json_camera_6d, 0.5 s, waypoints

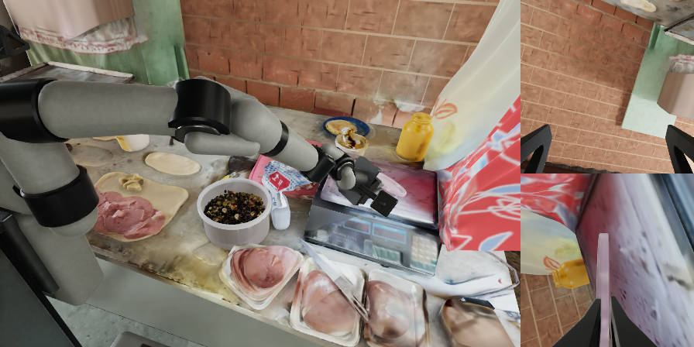R 298 29 802, 79 14 60, -43 83 37, 7. L -612 -303 785, 26 -27 93, -94 13 31, 89. Camera 681, 0 -79 -61
{"right": {"position": [0.298, 0.029, 0.802], "rotation": [0.445, 0.548, -0.708, -0.426, 0.825, 0.370], "gripper": 0.007}, "left": {"position": [-0.612, -0.303, 0.785], "rotation": [0.205, 0.954, 0.220, -0.943, 0.132, 0.306], "gripper": 0.089}}

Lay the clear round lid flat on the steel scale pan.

{"right": {"position": [0.282, 0.057, 0.817], "rotation": [0.451, 0.542, -0.709, -0.459, 0.822, 0.336], "gripper": 0.022}, "left": {"position": [-0.612, -0.303, 0.785], "rotation": [0.205, 0.954, 0.220, -0.943, 0.132, 0.306], "gripper": 0.089}}
